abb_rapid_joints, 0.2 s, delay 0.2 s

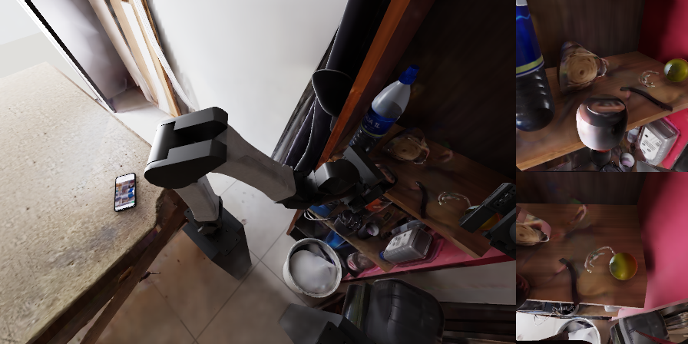R joints 0 72 71 -41 1 -1, 336 -255 329, 74 -2 -67, -1 -100 2, 74. L joints -45 89 40 33 -19 -5, 343 -26 233, 87 -42 -26, -44 -90 -1, 74. Camera -42 17 729, 40 35 -85, 66 -75 0
T_ROB_R: MoveAbsJ [0.0,72.0,70.7,-40.8,0.9,-0.7], vmax, fine, tool0;
T_ROB_R: g_MoveTo 73.8;
T_ROB_L: MoveAbsJ [-45.4,89.3,40.4,33.0,-18.8,-5.1], vmax, fine, tool0;
T_ROB_L: g_MoveTo 73.6;

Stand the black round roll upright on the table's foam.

T_ROB_L: MoveAbsJ [-44.0,93.4,44.6,32.7,-17.8,-4.8], vmax, fine, tool0;
